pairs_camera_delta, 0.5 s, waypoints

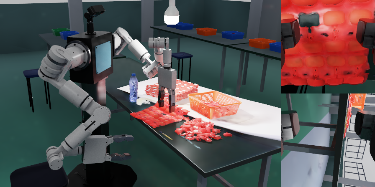R -62 317 1767, 90 1 43, 14 -95 -27, 101. L 177 101 2043, 1 94 33, 51 28 -82, 102. Camera 865, 0 -94 -34

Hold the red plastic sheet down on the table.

R: position x=-11 y=+20 z=+46 rotation rx=+4.9 ry=-0.9 rz=+6.3 | L: position x=+0 y=+0 z=+0
